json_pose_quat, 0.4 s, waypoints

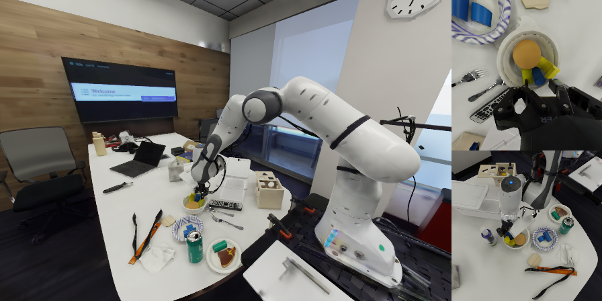R 666 158 70, 17 -3 -98, 98 6 17, 60. Camera -32 574 650, 70 -63 -34, -66 -75 2
{"arm": {"position": [0.666, 0.158, 0.070], "rotation": [0.074, 0.684, 0.724, 0.049], "gripper": 0.060}}

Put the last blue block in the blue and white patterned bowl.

{"arm": {"position": [0.668, 0.159, 0.066], "rotation": [0.075, 0.684, 0.725, 0.046], "gripper": 0.061}}
